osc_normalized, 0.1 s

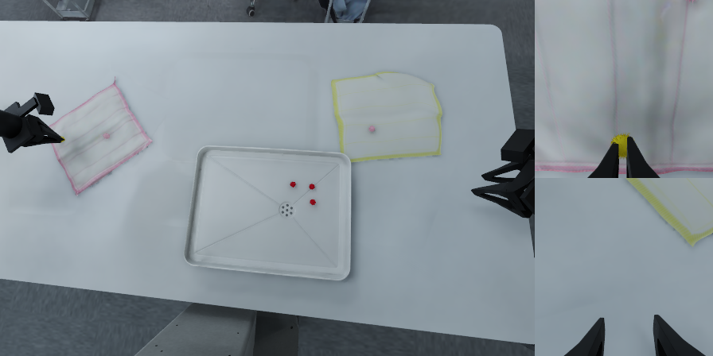R 419 -522 118, 18 24 -95, 79 -61 -1, 34. L 485 471 47, 7 -8 -99, -79 -62 0, 5. Camera 323 -145 541, 19 8 -98, 8 -99 -7

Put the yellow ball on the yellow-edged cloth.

[0.000, 0.000, 0.000, 0.000, 0.000, 0.000, 0.24, 0.000, 0.000, -0.004, 0.000, 0.000, 0.000, 1.00]
